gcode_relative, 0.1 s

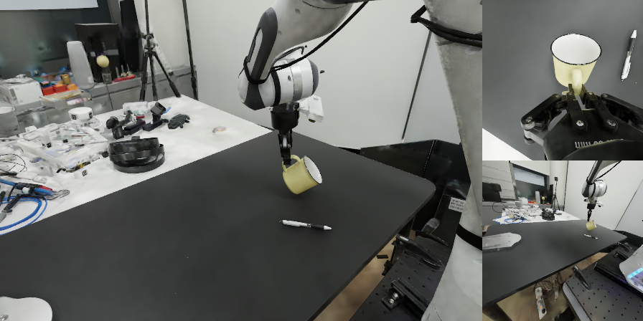R 528 -261 124, -4 -15 -99, -60 79 -10, 17. Camera 27 419 559, 63 -62 -47, -70 -72 0

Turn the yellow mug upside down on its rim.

G91 G1 X2.0 Y-0.7 Z3.0 A2.4 B-3.2 C-0.5 S0.0
